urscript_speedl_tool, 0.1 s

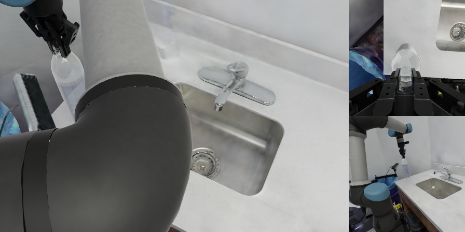R -248 519 539, 0 100 -2, 91 -1 -41, 18. Camera 818, 1 82 57, 100 -1 0

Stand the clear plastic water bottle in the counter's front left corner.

speedl(in_tool([-0.001, 0.000, 0.055, 0.00, 0.00, 0.00]), a=5)
rq_move(254)
